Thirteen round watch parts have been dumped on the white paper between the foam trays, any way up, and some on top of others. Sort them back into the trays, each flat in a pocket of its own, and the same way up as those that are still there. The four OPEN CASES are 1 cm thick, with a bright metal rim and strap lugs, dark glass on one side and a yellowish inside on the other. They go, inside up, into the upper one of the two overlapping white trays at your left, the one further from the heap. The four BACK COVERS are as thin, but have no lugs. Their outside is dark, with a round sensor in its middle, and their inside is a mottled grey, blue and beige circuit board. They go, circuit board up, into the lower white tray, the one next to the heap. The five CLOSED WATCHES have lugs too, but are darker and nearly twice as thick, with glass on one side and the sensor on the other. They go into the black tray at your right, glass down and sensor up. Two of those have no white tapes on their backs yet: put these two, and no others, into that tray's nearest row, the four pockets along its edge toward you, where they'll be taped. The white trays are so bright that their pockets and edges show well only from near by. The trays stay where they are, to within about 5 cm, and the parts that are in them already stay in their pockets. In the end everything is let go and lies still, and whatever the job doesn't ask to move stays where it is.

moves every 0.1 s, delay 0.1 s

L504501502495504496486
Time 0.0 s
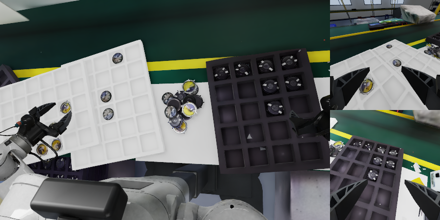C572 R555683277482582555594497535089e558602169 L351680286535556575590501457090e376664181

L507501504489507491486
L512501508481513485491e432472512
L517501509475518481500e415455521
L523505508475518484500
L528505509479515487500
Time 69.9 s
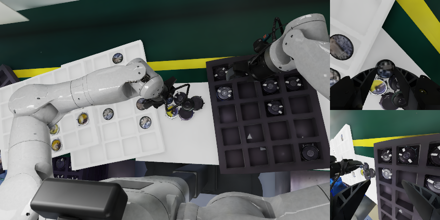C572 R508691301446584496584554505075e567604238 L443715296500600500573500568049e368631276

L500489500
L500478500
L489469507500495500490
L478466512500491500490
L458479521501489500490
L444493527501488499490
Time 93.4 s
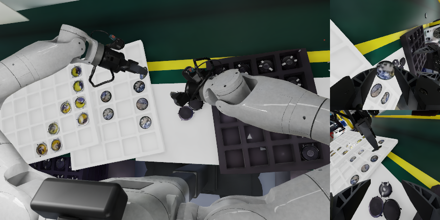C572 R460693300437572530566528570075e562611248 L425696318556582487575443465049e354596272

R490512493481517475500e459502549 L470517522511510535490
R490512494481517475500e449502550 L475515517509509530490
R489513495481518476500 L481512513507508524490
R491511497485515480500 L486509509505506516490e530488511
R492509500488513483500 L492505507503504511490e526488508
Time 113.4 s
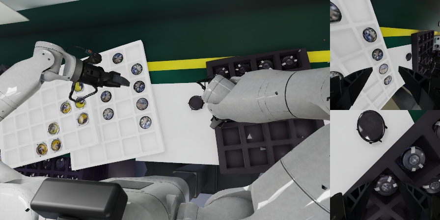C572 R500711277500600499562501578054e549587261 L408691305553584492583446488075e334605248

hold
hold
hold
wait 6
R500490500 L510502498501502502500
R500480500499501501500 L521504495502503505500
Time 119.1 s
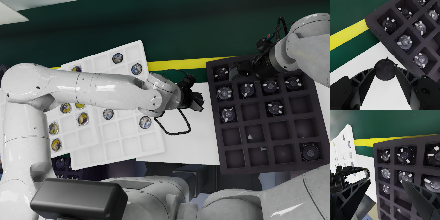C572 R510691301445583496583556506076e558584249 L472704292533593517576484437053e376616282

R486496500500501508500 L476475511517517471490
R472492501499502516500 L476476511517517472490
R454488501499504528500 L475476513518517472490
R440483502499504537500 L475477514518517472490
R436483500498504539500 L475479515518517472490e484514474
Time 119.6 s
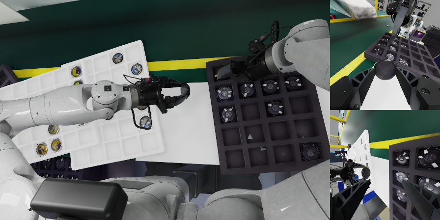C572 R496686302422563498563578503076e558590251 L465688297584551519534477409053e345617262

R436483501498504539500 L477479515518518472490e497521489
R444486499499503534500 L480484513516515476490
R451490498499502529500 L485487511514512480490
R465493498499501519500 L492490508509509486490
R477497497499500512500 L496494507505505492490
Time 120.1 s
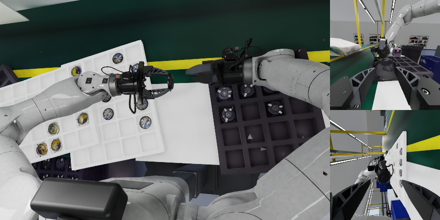C572 R469678303400508504508600500076e554608260 L455678302600506499499496400053e344625259

R489497499500500506500 L499495505503502496490
R494500498 L500497504
R497499499 L501497502
R497499498 L501497502
R497499498 L501497502
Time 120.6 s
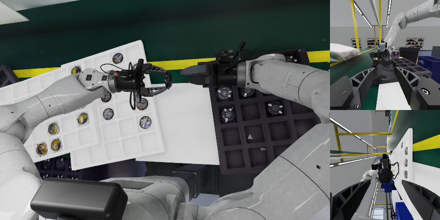C572 R465677303400501505501600500076e552612262 L454677303600502496496500400053e346627260

R498500498 L501498501
hold
hold
hold
hold
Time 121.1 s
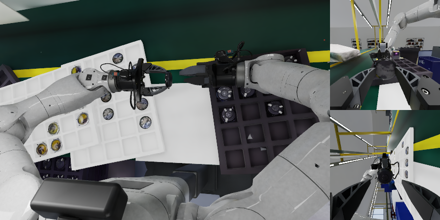C572 R465677303400500504500600500076e551612263 L455677304600501496496500400053e346627260

hold
R492499500500500501491
R484498499500499502491
R478499498500499502494
R477499499
R480499499
R484499499
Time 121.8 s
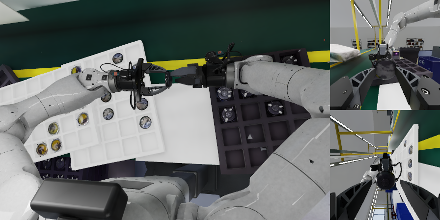C572 R456676303400498504498600500067e548613265 L455677304600501496496500400053e346627260

R489499499
R493499499
R497500500
hold
R499500501500500500469
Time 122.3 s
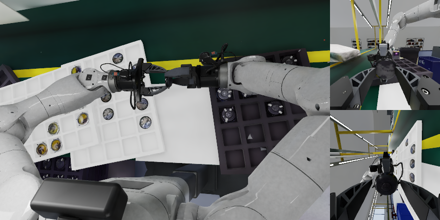C572 R453676303400498504498600500067e547613266 L455676304600501496496500400053e346627260

R499500501500500500469
R500500501500500500481
R500500501500500500484
R500500500500500500484
R500500500500500500484
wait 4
L500500500500500500516
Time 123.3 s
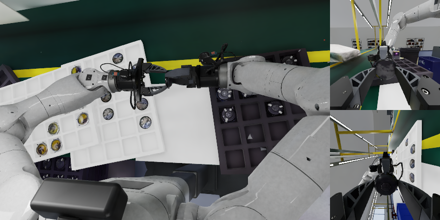C572 R452676303400498504498600500053e546613266 L455676304600501496496500400053e346627260

L500500500500500500516
L500500500500500500513
hold
hold
hold
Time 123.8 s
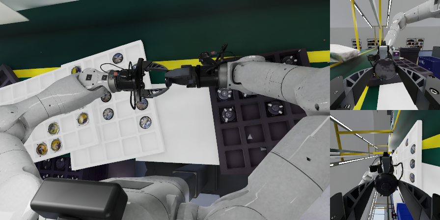C572 R452676303400498504498600500053e547613266 L455676304600501496496500400067e345626260

hold
R512501499 L486500501
R523501498 L473501501
R540508487496504489490 L464506505487492508508
R550513475492507478490 L464510504474486516508
R555511466490509476490 L464508502470484519505
R552510464490509476490e546477424 L465507504471483520500e476478462
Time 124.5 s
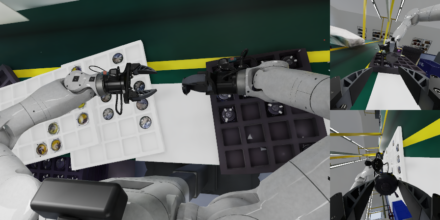C572 R469681296402520508519598492053e558606253 L442680304598517505509475404074e338621252

R551510464490509476490e541496408 L465506504471483520500e482483465
R550508466491509477490 L466505503471483519500
R547507466492509478490 L467506502471483519500
R548509463492509476490e491570387 L467505504471484519500
R561510458491510470490e483541405 L468506504471484519500
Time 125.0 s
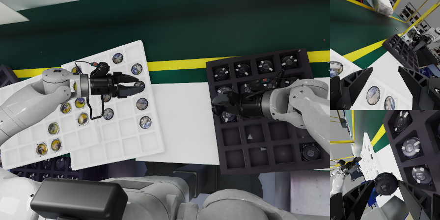C572 R492689279420559512553579470053e572611210 L424687304580559511552440439075e331612240

R574514453489511466490e481514420 L468506505472484519500
R577514451489511465490e483496436 L473505505476487517500
R570512455489510468490e486486453 L477504505479489514500
R555510463490509473490 L485502504486493509500
R549511466491508475490 L490502503492496506500
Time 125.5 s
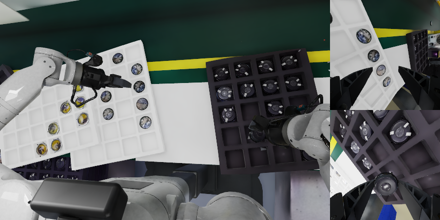C572 R523696258463593506578535448053e565617181 L410691305557582495580443483075e332609245

R541510470493506479490 L495501502496498503500
R533508475494505483490 L498500502
R521505483496504489490e500487497 L498500501
R513503490497502494490e502487501 L498501500
R506501495498500497490 L498501501
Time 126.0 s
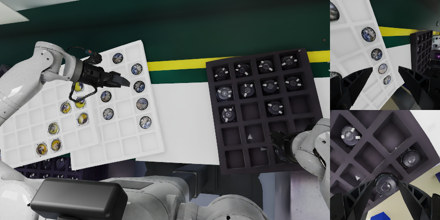C572 R540701245492600497578504438053e562612175 L409691305555583492582445488075e333609247

R502501499 L498501501
hold
hold
hold
R500508499
R500515498500501500490
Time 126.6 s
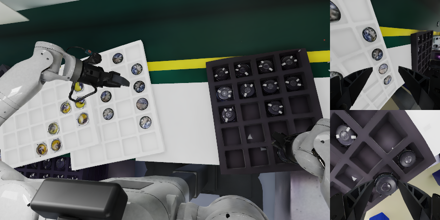C572 R541701244494600496578502438053e563611176 L408691305554583492583445488075e333609247

R499519498
R499519499
R499516499
R500514499
R500509500
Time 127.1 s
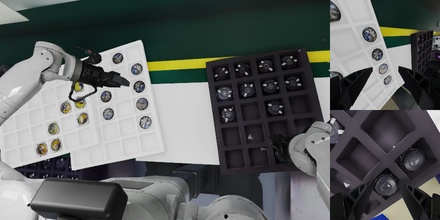C572 R541710244494600496578502437053e564611178 L408691305554584492583445488075e334609247

R500505500
R500502501500500500514
R500501500500500500506
hold
hold
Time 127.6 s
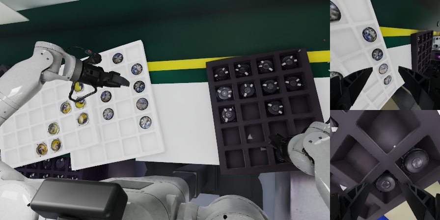C572 R541712244494600496578502437060e565612180 L408691305554584492583445488075e334609247

hold
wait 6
R500488500
R500475500
R500463502501500500517
R500457502501500500517
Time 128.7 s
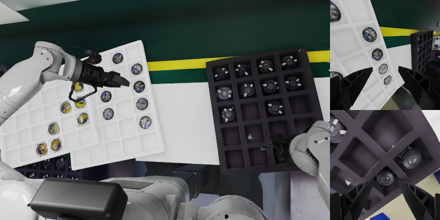C572 R541705243494600495578502437062e563611177 L408691305554584492583445488075e334609247

R501466502501500499510
R502477502e499485497
R501489501e501487500
R501496501
hold
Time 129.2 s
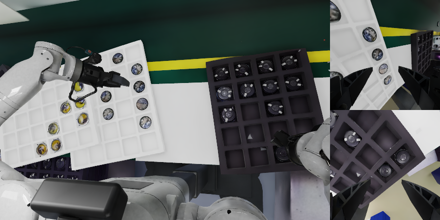C572 R542693244494600496577502436075e561607173 L408691305554584492583445488075e334609247

hold
hold
hold
hold
hold
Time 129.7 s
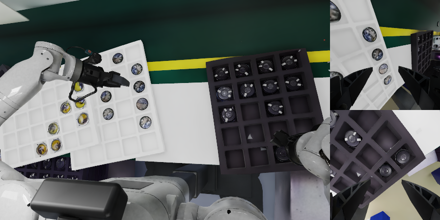C572 R541693244494600496577502437075e562607173 L408691305554584492583445488075e334609247

hold
hold
hold
hold
hold
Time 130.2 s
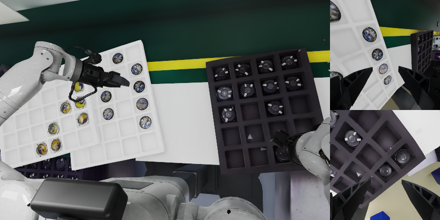C572 R541693244495600496577502437075e562607173 L408691305554584492583445488075e334609247

hold
hold
hold
hold
hold
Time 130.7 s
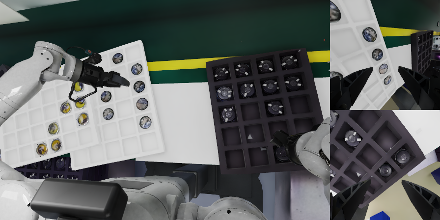C572 R541693244495600496577502437075e562607173 L408691305554584492583445488075e334609247

done
